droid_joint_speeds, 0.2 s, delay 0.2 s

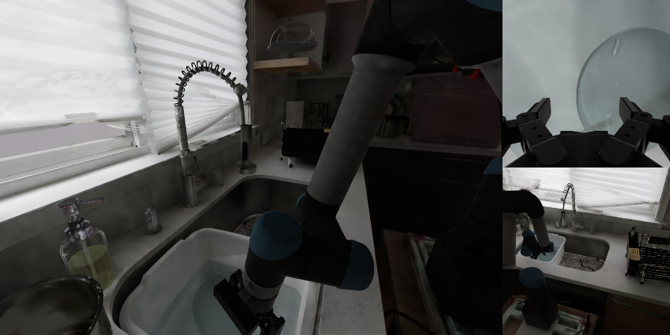R joints -161 -46 122 -176 -99 -51, 476 269 -117, 23 -8 -97, 91 -33 24, 77. Camera 334 544 368, 40 -85 -35, -91 -42 -2

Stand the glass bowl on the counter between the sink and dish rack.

[-0.01, 0.13, -0.05, -0.09, 0.00, -0.01, 0.45]
